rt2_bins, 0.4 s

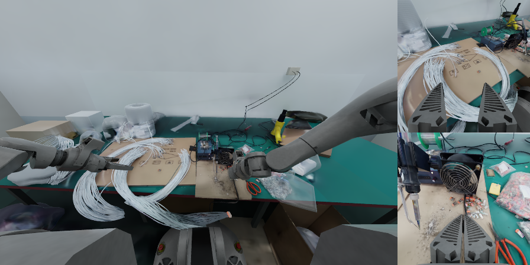R 360 -191 26, 58 2 -82, 3 -100 0, 1. L 333 419 144, 61 -36 -71, -50 -87 0, 119. Base. Camera -129 24 586, 88 -2 -47, -2 -100 1

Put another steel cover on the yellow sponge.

0 127 130 131 128 129 128 255 128 128 128 128 128 128 2 128 128 128
